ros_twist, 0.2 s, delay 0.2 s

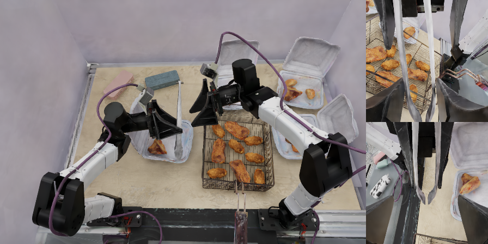R 265 17 293, -21 97 -15, 85 10 -52, 88. L 244 69 264, 16 -99 2, -85 -12 50, 39. Camera -157 3 986, 50 6 -87, 3 -100 -5

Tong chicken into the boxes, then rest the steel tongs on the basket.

right_twist: {linear: {x: -0.001, y: 0.037, z: -0.007}, angular: {x: 0.00, y: 0.05, z: 0.01}}
right_gripper: {position: 0.088}
left_twist: {linear: {x: 0.000, y: 0.000, z: 0.000}, angular: {x: 0.00, y: 0.00, z: 0.00}}
left_gripper: {position: 0.029}
